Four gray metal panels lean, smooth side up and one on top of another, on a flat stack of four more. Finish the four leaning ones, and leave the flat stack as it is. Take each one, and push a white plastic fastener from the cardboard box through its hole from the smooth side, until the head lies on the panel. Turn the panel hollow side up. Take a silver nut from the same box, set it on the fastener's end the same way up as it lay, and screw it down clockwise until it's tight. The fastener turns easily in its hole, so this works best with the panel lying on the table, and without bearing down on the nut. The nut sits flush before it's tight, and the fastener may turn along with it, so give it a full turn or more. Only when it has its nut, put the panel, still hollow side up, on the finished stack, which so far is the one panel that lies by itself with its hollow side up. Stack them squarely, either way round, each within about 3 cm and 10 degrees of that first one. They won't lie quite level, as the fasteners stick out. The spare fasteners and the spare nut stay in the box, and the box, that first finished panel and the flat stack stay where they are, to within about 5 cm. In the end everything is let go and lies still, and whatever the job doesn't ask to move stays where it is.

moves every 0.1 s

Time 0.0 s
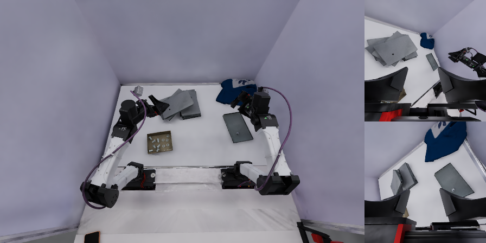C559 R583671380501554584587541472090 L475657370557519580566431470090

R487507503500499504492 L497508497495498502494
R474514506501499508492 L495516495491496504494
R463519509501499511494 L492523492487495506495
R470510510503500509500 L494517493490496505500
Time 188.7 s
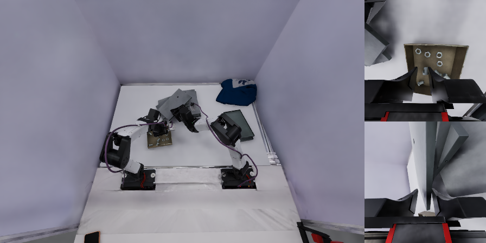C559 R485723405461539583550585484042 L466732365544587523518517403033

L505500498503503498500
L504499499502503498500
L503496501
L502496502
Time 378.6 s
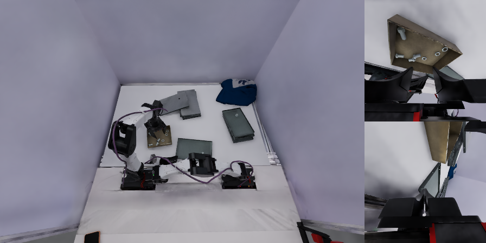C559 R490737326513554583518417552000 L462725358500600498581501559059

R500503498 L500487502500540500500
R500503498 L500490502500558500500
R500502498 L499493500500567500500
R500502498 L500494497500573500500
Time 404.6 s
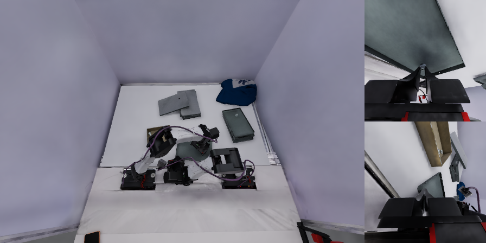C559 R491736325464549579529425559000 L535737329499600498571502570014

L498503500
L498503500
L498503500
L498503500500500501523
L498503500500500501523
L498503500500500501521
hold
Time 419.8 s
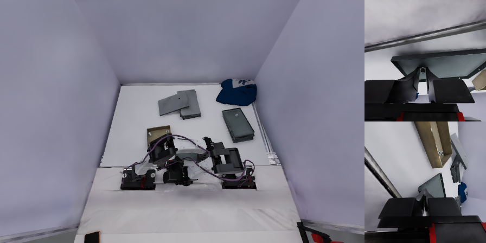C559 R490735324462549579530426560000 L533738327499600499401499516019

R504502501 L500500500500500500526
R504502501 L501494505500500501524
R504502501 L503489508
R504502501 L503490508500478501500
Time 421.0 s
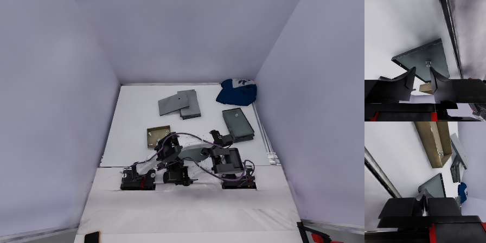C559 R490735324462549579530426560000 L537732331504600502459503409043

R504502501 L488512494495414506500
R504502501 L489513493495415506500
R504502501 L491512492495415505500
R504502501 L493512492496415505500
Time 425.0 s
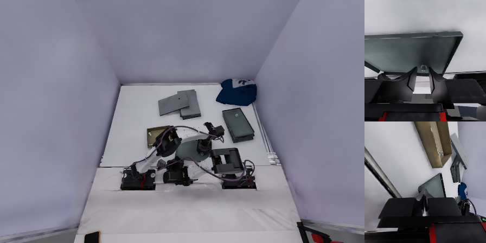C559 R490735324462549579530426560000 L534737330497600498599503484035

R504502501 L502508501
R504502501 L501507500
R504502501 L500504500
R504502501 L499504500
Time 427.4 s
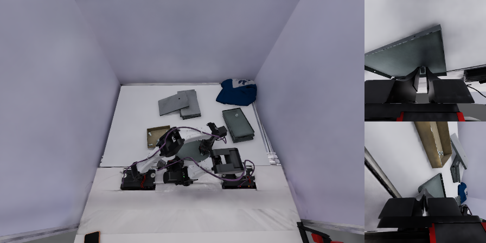C559 R490735324462549579530426560000 L535738330496600496588502452019

R503502501 L499495499500546500490
R503502501 L498497499500547499490
R503502501 L498497499500547499490
R503502501 L498497499500547499490
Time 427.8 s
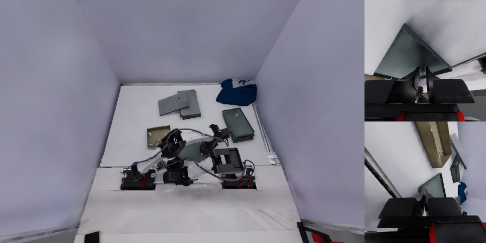C559 R490735324462548579530426560000 L535738330496600497563500422019

R503502501 L497497499500547500490
R503502501 L497499500500547500490
R503502501 L497498500500548500490
R503502501 L497498501500548501490
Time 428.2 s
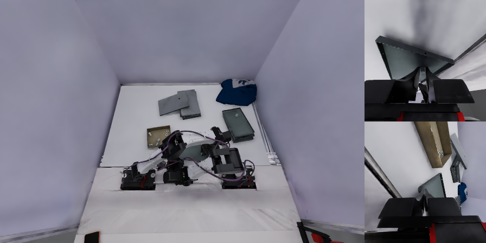C559 R490735324462548579530426560000 L536738329497600497527498404019

R503502501 L496497501500548501490
R503502501 L496496501500547501490
R503502501 L496494501500547501490
R503502501 L496494501500548500490
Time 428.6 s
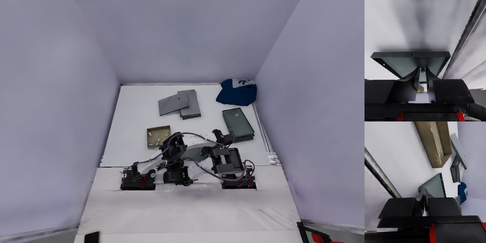C559 R490735324462548579530426560000 L536738329495600497488497401019

R503501501 L495494501500548500490
R503502501 L495493501500548499490
R503501501 L496491501500548499490
R503501501 L496491502499547499490
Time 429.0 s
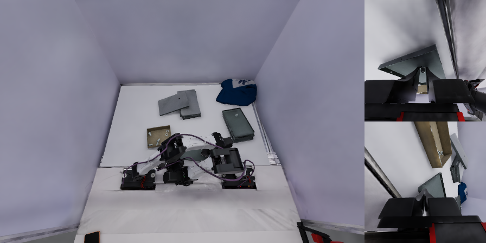C559 R490735324462548579530426560000 L535738329495600498450496414019

R503502501 L496489502499547499490
R503502501 L496488502499547499490
R503501501 L496488502499548499490
R503501501 L497488502499548499490
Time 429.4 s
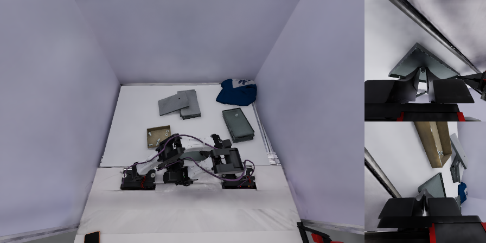C559 R490735324462548579530426560000 L535738328495600497421494439018

R503501501 L498487502500548498490
R503501501 L498487502500549498490
R503501501 L499487502500549497490
R503501501 L499487502500549498490
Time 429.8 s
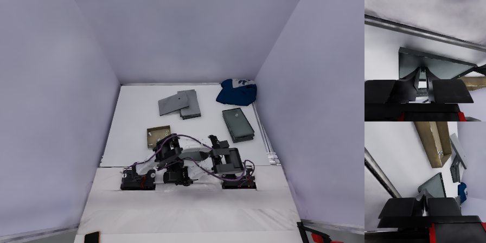C559 R490735324462548579530426560000 L534738328494600497403494475017

R503501501 L499486502500548497490
R503501501 L499486502500548497490
R502501501 L500486502500537497490
R502501501 L501486500500525497490
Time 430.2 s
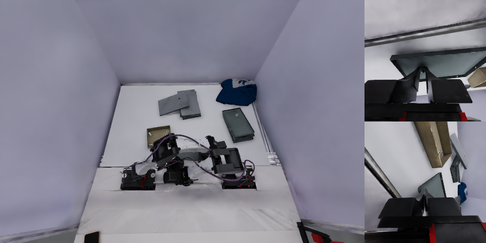C559 R490735324462548579530426560000 L534738328493600499401494511016

R502501501 L502486500500515497490
R502501501 L501486500500511497490
R502501501 L500500500500500500490
R502501501 L500500500500500500490
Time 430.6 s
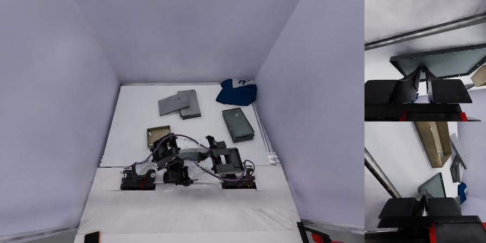C559 R490735324462548579530426560000 L534738328493600499401493516016

R502501501
R502501501
R502501501
R502501501
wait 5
R502501500
L500499500500500500529
L500498500500500500529
R502501501 L500493502501500497526
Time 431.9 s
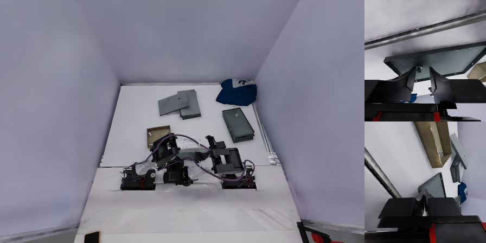C559 R490735324462548579530426560000 L531737329488599500402489515042

R502501501 L510489502500501490500
R502501501 L512489502501479489500
L512489502502458490500
L511489501501439492500
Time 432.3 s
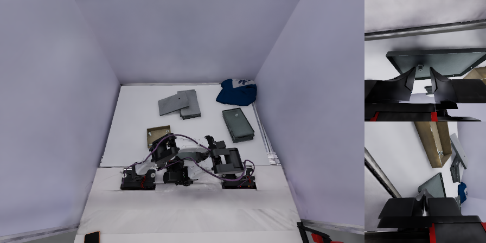C559 R490735324462548579530426560000 L533736330495600501400495496043

L508490499500428494500
L503496497499423497500
L496501495497421500500
L493500495496419501500
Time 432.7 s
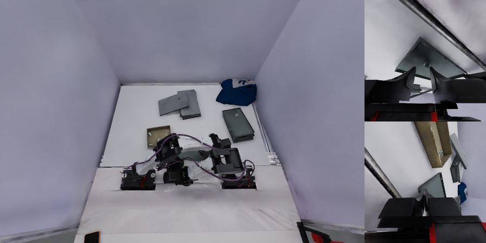C559 R490735324462548579530426560000 L536735331500600503425502434043

L493498495496419501500
L493497495496418501500
L494496493496419500500
L495497492497419500500
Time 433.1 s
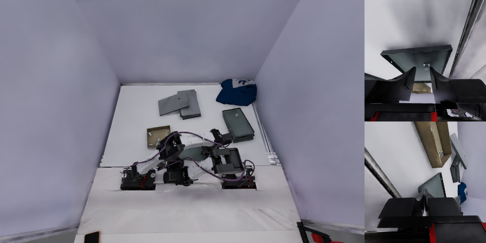C559 R490735324462548579530426560000 L535736332499600502490502400043

L497496492497419500500
L500496493497419500500
L502496494498419499500
L503497496498440499500
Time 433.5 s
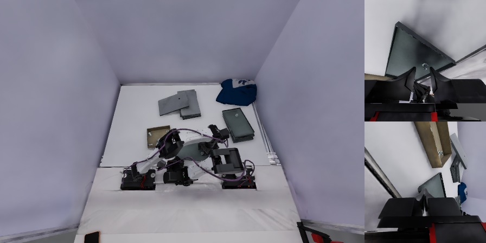C559 R490735324462548579530426560000 L534736332498600501560502420043

L504497496498462500500
L503498495498481500500
L502499495498490500500
L502499496498494499500
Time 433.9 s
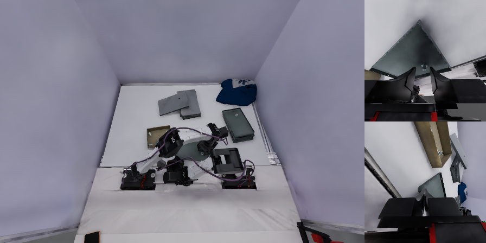C559 R490735324462548579530426560000 L534736332498600501576502435043

L501499496498497500500
L500499496
L500499496
L500499496
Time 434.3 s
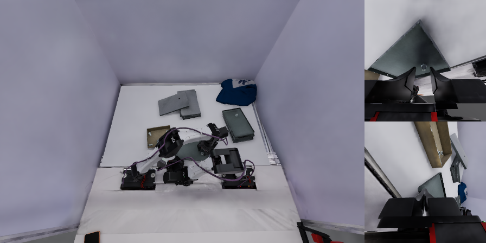C559 R490735324462548579530426560000 L535736331498600500577502436043

L500499497
L501499498
hold
hold
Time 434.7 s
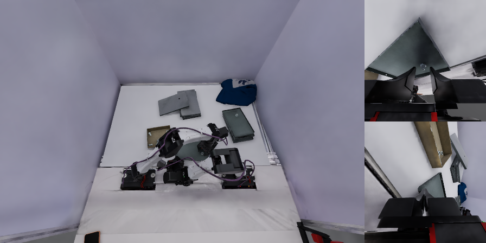C559 R490735324462548579530426560000 L535736331498600499578501437043

hold
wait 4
L501502501
L502504502
L501507502500500500491
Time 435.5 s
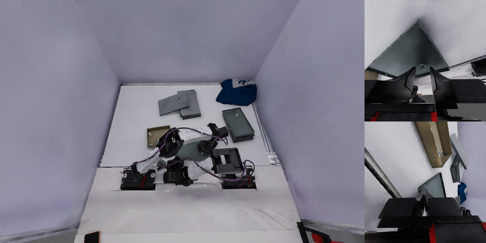C559 R490735324462548579530426560000 L535736331498600499578501437042

L501509501500500501491
L501510501500500501493
L500508500
L501505501
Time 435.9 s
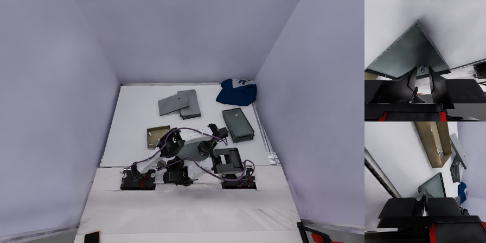C559 R490735324462548579530426560000 L535738331496600498578502437035

L501503501
L501503501
L501503501
L501503501
L501503501
L501503501
L501503501
L501503501
L501503501
L501503501
L501503500
L501503500
L501503500
L501503501
L501502500
R502501501 L501502500
L501502500
L501502501
L501502501
L502501501
L503500502
L503501502500499499493
L503501502500499499493
L502501502500500500467
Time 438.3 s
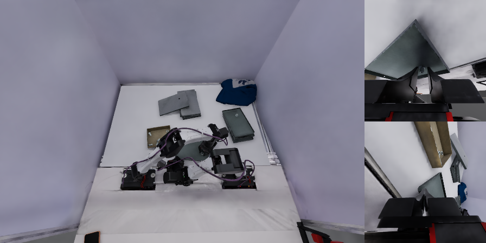C559 R490735324462548579530426560000 L535738330497600497578501437024

L501501504501500500471
L501501504502500500481
L502501503501500500482
L502501503501500500482
L502501503
L502501503
L502501503
L502501503
L502501502
L502501503
L502501503
L502501503
L502501503
L502501503
L502499503
L502498502501509500490
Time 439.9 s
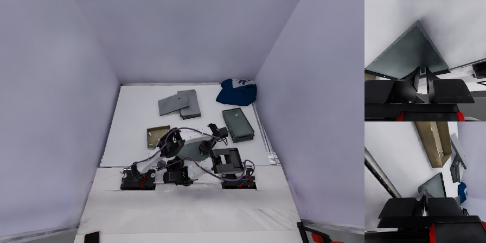C559 R490736324462548579530426560000 L535738330497600497578501438019

L503497502501517500490
L503496502501525500490
L503495504502529499490
L503495503502533499490
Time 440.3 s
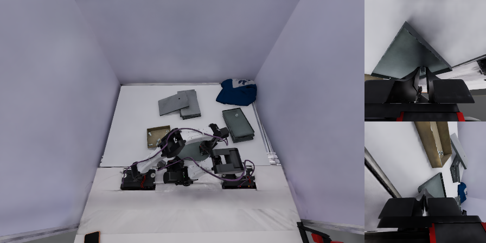C559 R490735324462548579530426560000 L535738330496600496567499426019

L503495503503534499490
L503495502502535499490
L503494502502536499490
L503494501502536499490
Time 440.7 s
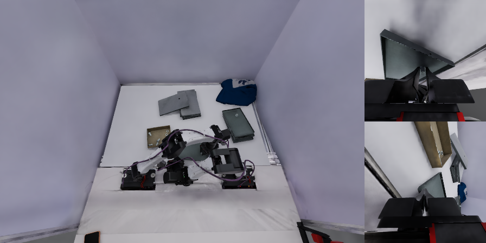C559 R490735324462548579530426560000 L535738330496600496544498410019

L503495501502536499490
L503495501502536499490
L502495501502536499490
L502494500502536499490
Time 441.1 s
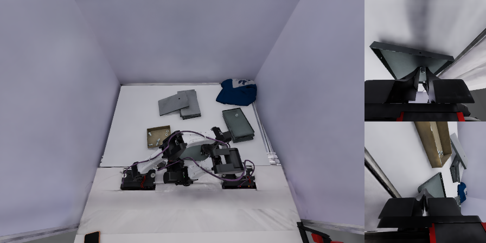C559 R490735324462548579530426560000 L535738330496600496517497402019

L502492500502537498490
L502491500502537498490
L502490500501537498490
L502490500501536498490
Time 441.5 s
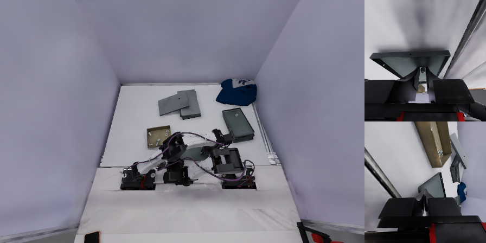C559 R490735324462548579530425560000 L535738330495600497488497401019

L501489500501536498490
L501489499501537498490
L501488499501537498490
L501488499500537498490
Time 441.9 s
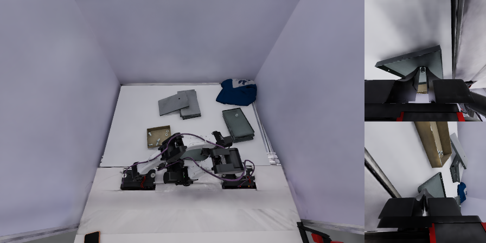C559 R490735324462548579530425560000 L535738330495600498461496408019

L500486499500537498490
L500486499500538498490
L500485499500539498490
L500484499500539498490
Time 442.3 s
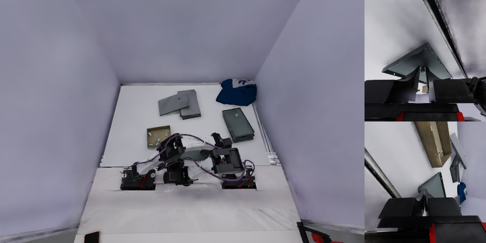C559 R490735324462548579530425560000 L535738329495600499438496422019

L500484499500540498490
L499483499500540499490
L499483499500540499490
L499483499500539499490
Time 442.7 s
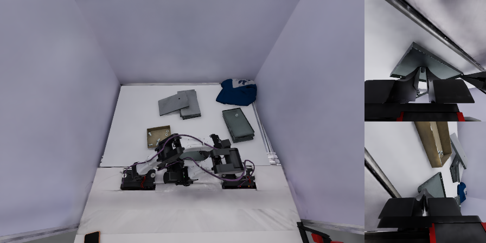C559 R490735324462548579530425560000 L534738329495600499418495443019

L499483499500540498490
L498483499500540498490
L498483499500540499490
L498483499500539499490
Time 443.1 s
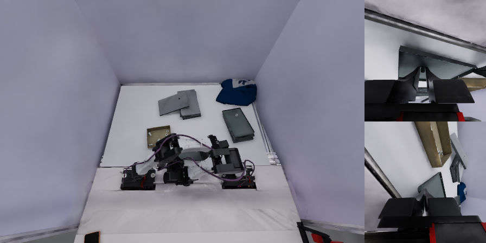C559 R490735324462548579530425560000 L534738329496600498405496470019

L498482499500538499490
L497481499501538499490
L497481499501538499490
L498481499500530499490
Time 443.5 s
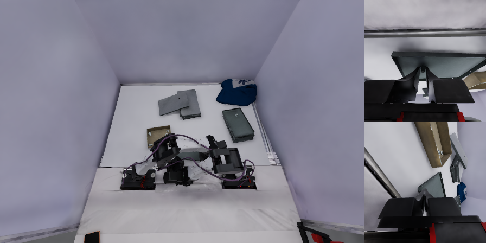C559 R490735324462548579530425560000 L534738329496600499400496498019

L498481499500521499490
L498481499500514499490
L498481498500512499490
L500500500500500500490
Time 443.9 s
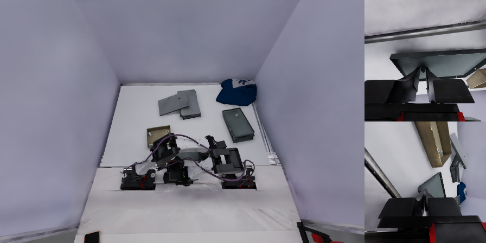C559 R490736324462548579530425560000 L534738329495600499400495506018

L500500500500500500490
hold
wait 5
L500499500500500500520
L500498500500500500520
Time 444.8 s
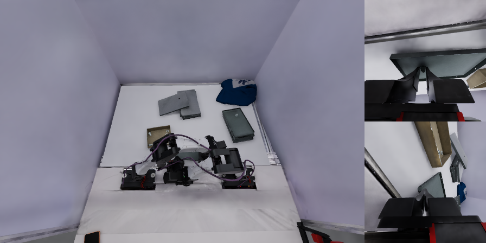C559 R490736324462548579529425560000 L533738329494600499400494506026

L500497500500500500519
L506496500
L507481500499500497500
L507466500499500497500
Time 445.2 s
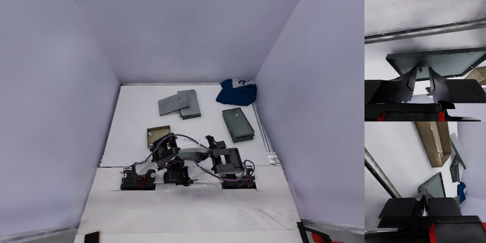C559 R490736324462548579529425560000 L533737329493600500400493506037

L507461499499500497500
L494466501499492498500
L475476501498484502500
L464481503498476503500
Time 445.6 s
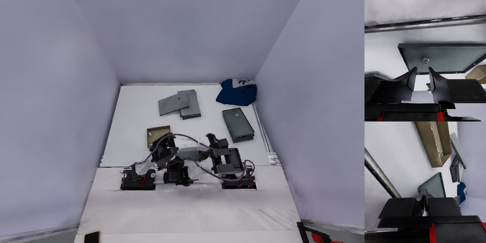C559 R490736324462548579529425560000 L535732331498600501400498500037

L460481505498472503500
L460481506498469502500
L462482506498468501500
L463483505499468501500
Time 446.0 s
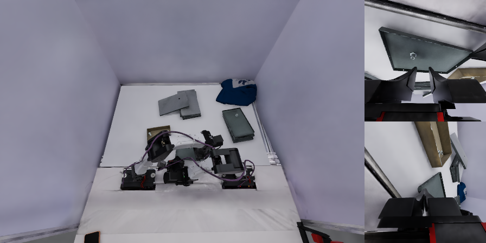C559 R490736324462548579529425560000 L525731334496600500404496473037

L465483505499468500500
L466483505499468499500
L466483505499468499500
L467484506499468499500
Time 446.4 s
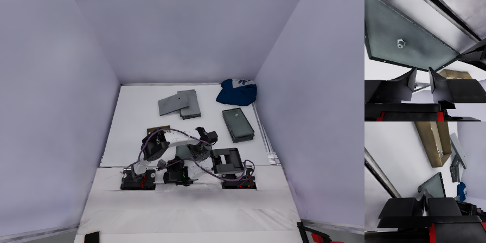C559 R490736324462548579529425560000 L516729337495600500416496447037

L468484505499468499500
L468485504499468499500
L468485504499468499500
L468485503499469499500
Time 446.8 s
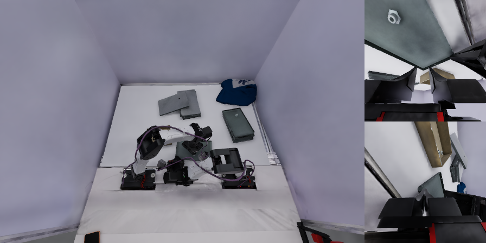C559 R490736324462548579529425560000 L508728340495600499435496424037

L469485504499469499500
R500494500 L469486503499469499500
R500488500 L469486503499468499500
R500483500 L469487503499468499496
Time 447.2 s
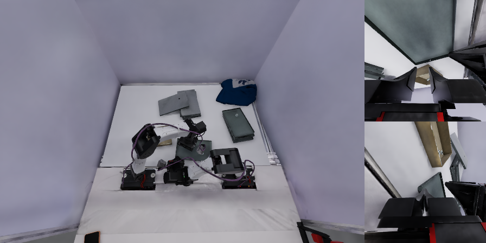C559 R491736324463549579529425560000 L499727343496600499459497409037

R500477501 L469487502499469499500
R500474503497499502500 L469487502499469498500
R499470506496499505500 L470487502499469498500
R499468510493499507514 L471487502499469498500
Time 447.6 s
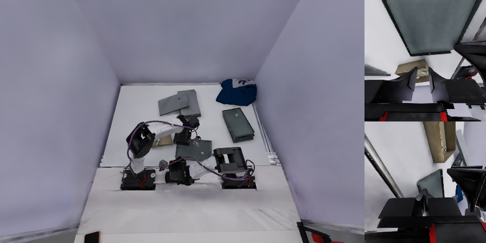C559 R495735324465556575521426565000 L490726346496600499488498401034

R498466516492499509507 L472487503499469499500
R499468520490499510508 L471488502499469499500
R500471520489497510500 L471488501499469499500
R500474520488496509505 L470488501499470499500
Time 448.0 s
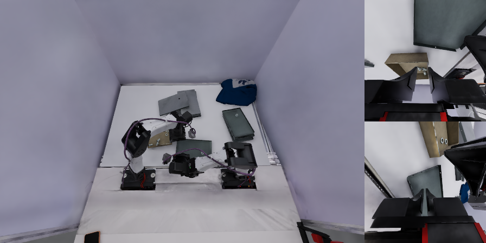C559 R501733329466566567521436574008 L482726349497600498517499401034

R499476520487495509500 L471487501500470499500
R498477520487494509506 L472488501500470499500
R498478520487494509500 L472488501499470499500
R497479520488493510506 L472489502499470499500
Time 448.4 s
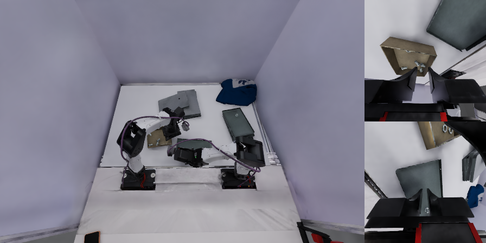C559 R506733334465577554520450584014 L474725352498600499544500410034

R496479520488493510500 L472489502499470499500
R497479521489493510506 L473490500499471499500
R496478521489492510500 L475490499499472499500
R496478522490492510507 L479492498499475499500
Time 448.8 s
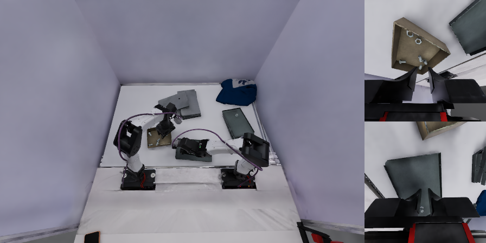C559 R512734339464585538519466592021 L466724355498600499568500426034

R496478523490492510500 L482495497499478499500
R496477524491491510507 L486499496499483499500
R494475527491491511500 L489502496500486499500
R492472530491491512506 L494504496500490499500
